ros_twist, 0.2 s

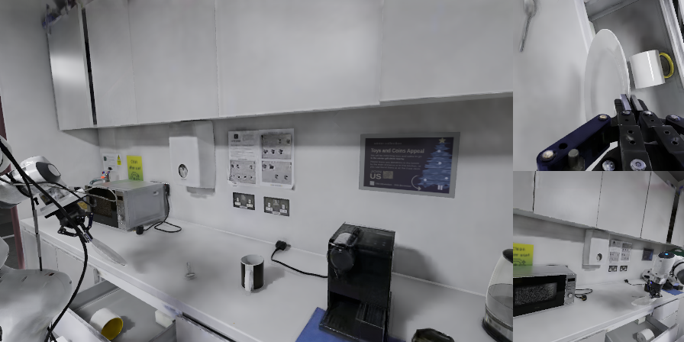R 262 276 183, 31 -35 -88, -89 21 -40, 4. Camera -100 -776 551, 80 58 -13, 58 -81 -2

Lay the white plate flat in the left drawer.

twist: {linear: {x: -0.073, y: 0.113, z: -0.042}, angular: {x: 0.02, y: 0.10, z: 0.38}}
gripper: {position: 0.000}
